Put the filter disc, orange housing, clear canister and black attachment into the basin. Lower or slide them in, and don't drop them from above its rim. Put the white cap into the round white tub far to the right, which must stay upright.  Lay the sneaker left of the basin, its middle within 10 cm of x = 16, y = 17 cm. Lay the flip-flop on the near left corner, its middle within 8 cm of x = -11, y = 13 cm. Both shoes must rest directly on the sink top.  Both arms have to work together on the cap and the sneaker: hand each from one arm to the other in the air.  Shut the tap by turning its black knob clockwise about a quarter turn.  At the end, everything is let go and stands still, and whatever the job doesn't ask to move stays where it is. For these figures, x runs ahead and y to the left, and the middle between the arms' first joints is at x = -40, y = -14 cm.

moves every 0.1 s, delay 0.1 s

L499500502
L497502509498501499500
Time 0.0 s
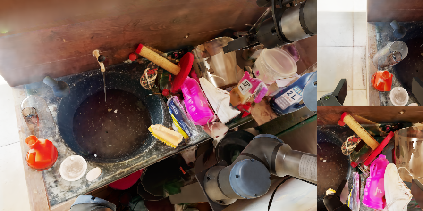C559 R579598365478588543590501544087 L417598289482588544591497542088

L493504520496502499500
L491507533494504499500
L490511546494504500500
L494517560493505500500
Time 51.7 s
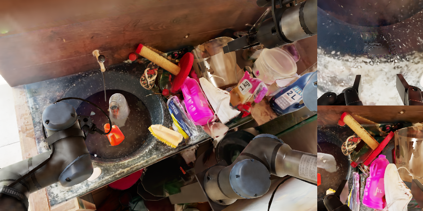C559 R579598365478588543590501544087 L457692292495599489589500453051

hold
hold
hold
L496498508
L484493528501500499500
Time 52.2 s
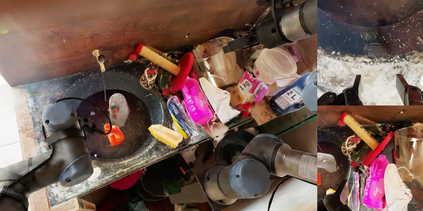C559 R579598365478588543590501544087 L457692292494599490588500453051

L468488555502500498500
L452485578504501497500
L441487590505501497500
L436490591506501497500
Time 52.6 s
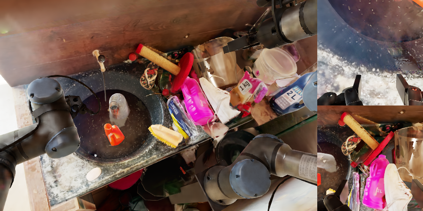C559 R579598365478588543590501544087 L442687317497600494588500452051

L438495582505501497500
L448499566504501498500
L465501542
L484502519
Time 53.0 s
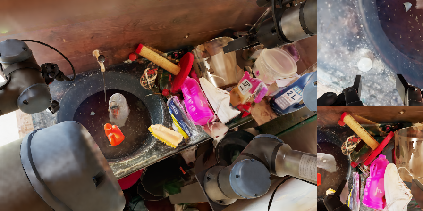C559 R579598365478588543590501544087 L422686342499600500587500452051

L496501504
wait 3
L501506500
L501511500
L501515500
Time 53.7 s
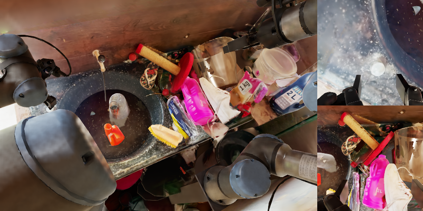C559 R579598365478588543590501544087 L421687343500600500587500451051

L501515500
L501511500
L501510500
L502510499
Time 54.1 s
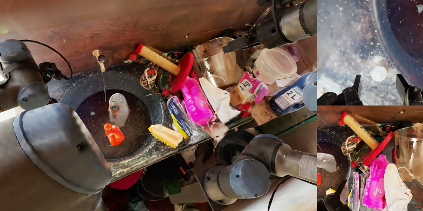C559 R579598365478588543590501544087 L421691343500600500587500451051

L502510499
L501509500
L501509500
L501510500
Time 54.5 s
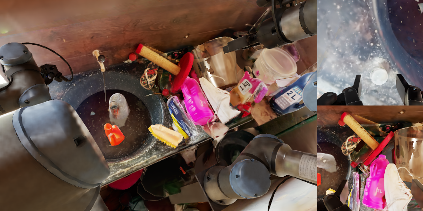C559 R579598365478588543590501544087 L421694343500600500587500452051

L502506499
L501505500
L501505500
L501506500
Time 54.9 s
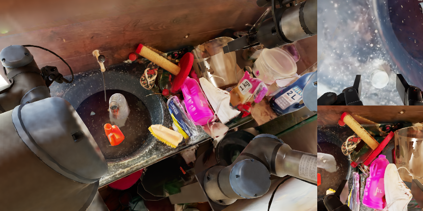C559 R579598365478588543590501544087 L421696343500600500587500452051

L501504500500500499460
L502502499500500499460
L501501500500500500460
L500500500500500500468
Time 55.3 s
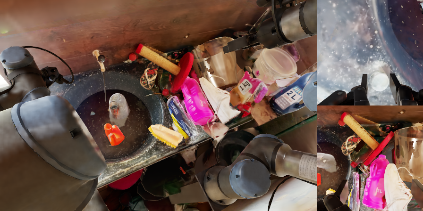C559 R579598365478588543590501544087 L421697343500600500587500452026

L500500500500500500475
L501500499500500500475
L500500500500500500475
hold
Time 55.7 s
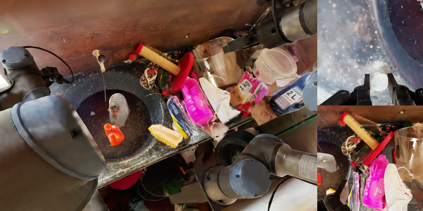C559 R579598365478588543590501544087 L421697343500600500588500452026

hold
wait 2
L500496500
L500491500
L500487500
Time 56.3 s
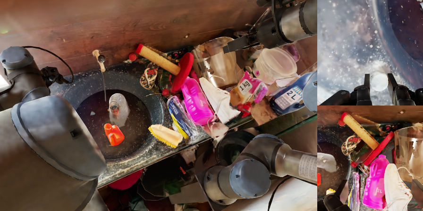C559 R579598365478588543590501544087 L421696343500600499587499452026

L500486501
L500491500
L500495500
hold
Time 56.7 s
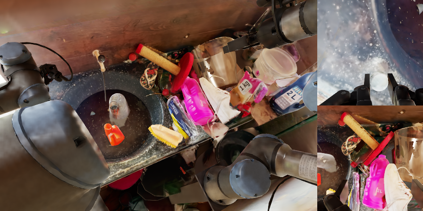C559 R579598365478588543590501544087 L421693343500600499587499452026

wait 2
L503497502502502500490
L513490509505507500490
L527480518510515499490
L542468526516523498490
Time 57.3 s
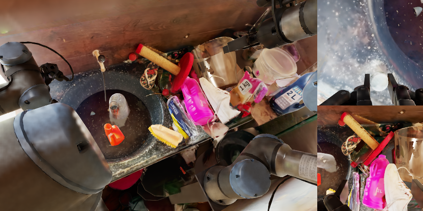C559 R579598365478588543590501544087 L424691345501600503585501447026

L555457531521530498490
L567446532525535500490
L578438531528539502490
L586431524530542504490
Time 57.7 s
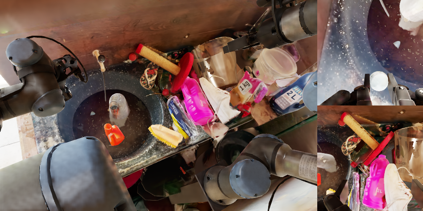C559 R579598365478588543590501544087 L447672357509594532555522419026

L591426517532544506490
L593424507533544508490
L591426497533542508490
L586430488532539509490
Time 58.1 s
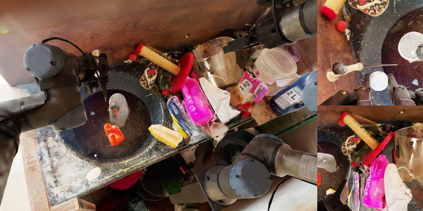C559 R579598365478588543590501544087 L480645362527577558505559419026

L577437482529534509490
L564448480525528509490
L549461481519521506490
L530477487512513504490
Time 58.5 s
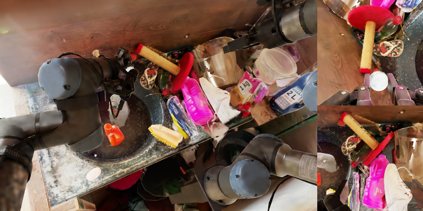C559 R579598365478588543590501544087 L502627356542562567474579444026

L514490493506506502490
L503498498
hold
hold
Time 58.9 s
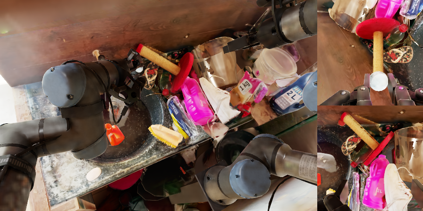C559 R579598365478588543590501544087 L508623354546557568467582453026

hold
R497502499498500500500
R490508496493500500500
R480517492485501501500
R469524488477501502500
R461529483470503502500
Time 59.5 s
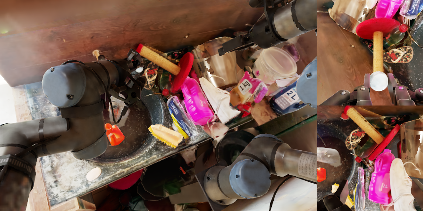C559 R573603363477593529590509543087 L508623354546557568467582453026

R455531478464505502500
R451530475459509502500
R447526475455512502500
R444520478453515501500
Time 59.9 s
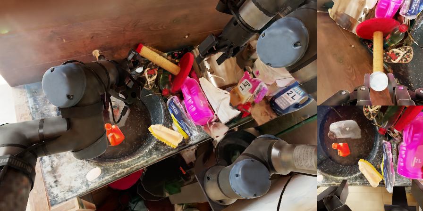C559 R556613354475596484593528525087 L508623354546557568467582453026

R442514483452518500500
R441509492452521498500
R441505501453522497500
R443504511456523496500
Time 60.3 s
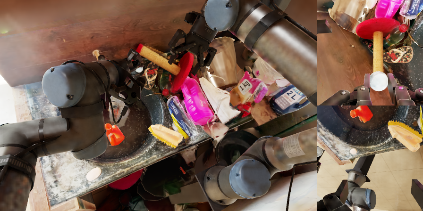C559 R535617350467572439594529483087 L508623354546557568467582453026

R447503519460522495500
R453505525465520495500
R461506526471517495500
R471507523478514496500
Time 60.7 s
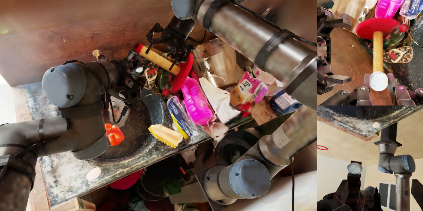C559 R518619357452542423587508451087 L508623354546557568467582453026

R482504515487509497500
R492502507494504499500
R498500502
hold
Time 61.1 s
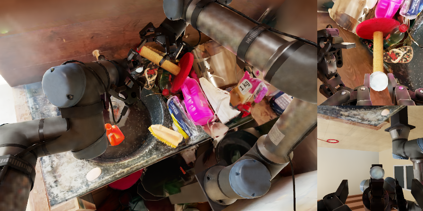C559 R513620361447534422583500444087 L508623354546557568467582453026

hold
hold
hold
R497503497500500500461
R495505494500500500461
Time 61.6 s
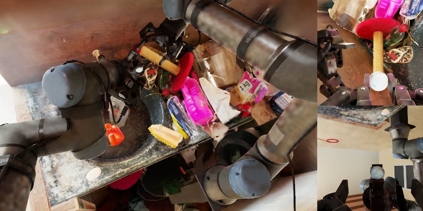C559 R513620361447534422583500444087 L508623354546557568467582453026

R495505492500500500461
R496503493500500500475
R496503493500500500490
R495503492
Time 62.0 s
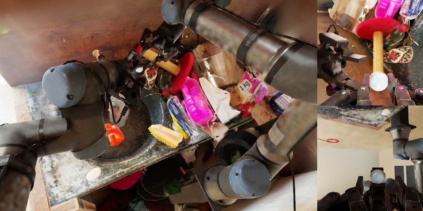C559 R511622359447534422583500444048 L508623354546557568467582453026

R496502494
R497501495
R497501495
R497501494
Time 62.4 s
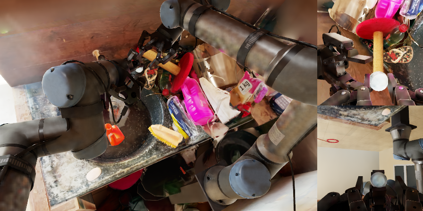C559 R510623357447534422583500444048 L508623354546557568467582453026

R496501494
R497501495
R498501496
R499501497
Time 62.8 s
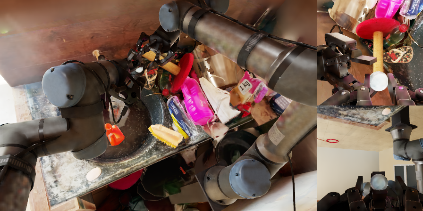C559 R509623355447534422583500444048 L508623354546557568467582453026

R498501497
R498500496
R498500496
R498500497
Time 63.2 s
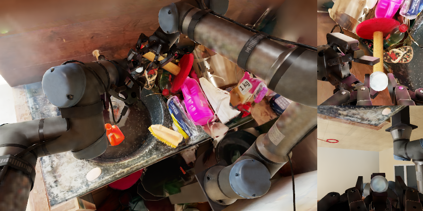C559 R508624354447534422583500444048 L508623354546557568467582453026

R498501497
R498500497
R499501497
R499500498
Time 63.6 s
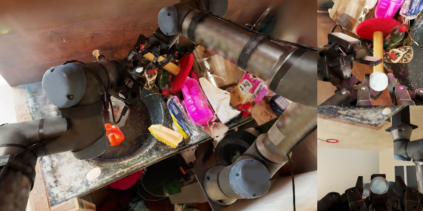C559 R508624354447534422583500444048 L508623354546557568467582453026

R499500497
R498500497
R498500497
R499501497
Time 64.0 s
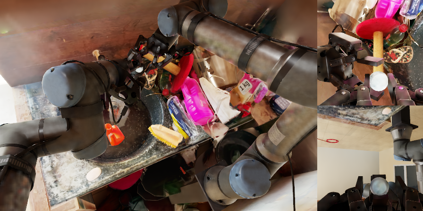C559 R507624353447534422583500444048 L508623354546557568467582453026

R499500497
R499500497
R499499498500500500460
R500500499500500500460
